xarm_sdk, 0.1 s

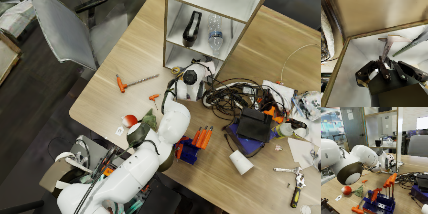R 899 -11 40, 65 -1 -76, 4 100 2, 16. Camera 251 -115 1345, 22 13 -97, 54 -84 1
arm.set_servo_cartesian([899.0, -11.2, 39.8, 178.3, 40.5, 176.5])
arm.set_gripper_position(167)

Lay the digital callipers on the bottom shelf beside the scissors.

arm.set_servo_cartesian([899.4, -2.8, 37.5, 180.1, 40.1, 179.2])
arm.set_gripper_position(3)
